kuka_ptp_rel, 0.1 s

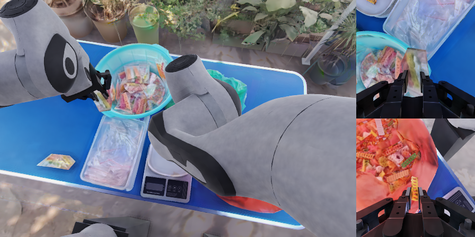R joints 8 4 24 -140 -12 117 115, 324 -63 129, -28 -36 -89, -86 51 6, 11. L joints 12 -9 0 -148 -10 138 120, 426 304 179, 2 -12 -99, -57 81 -11, 20. Camera 145 9 793, 38 7 -92, 19 -98 0

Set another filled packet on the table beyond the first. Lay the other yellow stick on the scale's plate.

R: PTP_REL {A1 0.68, A2 -0.22, A3 0.51, A4 -0.16, A5 -0.23, A6 0.32, A7 -0.10}
R: GRIP(0.5)
L: PTP_REL {A1 0.89, A2 -0.70, A3 0.36, A4 -0.78, A5 0.72, A6 0.08, A7 -0.49}
L: GRIP(0.3)
